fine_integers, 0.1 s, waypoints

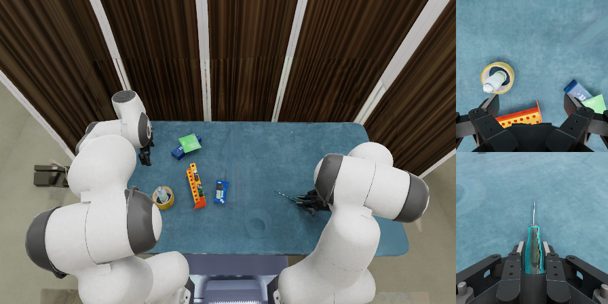R 371 -309 29, 32 63 -71, 90 -44 1, 22. L 479 335 232, 0 0 -100, 100 5 0, 85. Camera -91 20 1133, 55 0 -84, 1 -100 1
37107,-30947,2935,-21976,-13694,-9131,2200,47909,33500,23178,21626,22765,-46,8496

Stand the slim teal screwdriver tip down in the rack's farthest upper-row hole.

37343,-29733,8016,-21630,-14530,-9294,1,47869,33481,23116,21643,22749,-51,8471
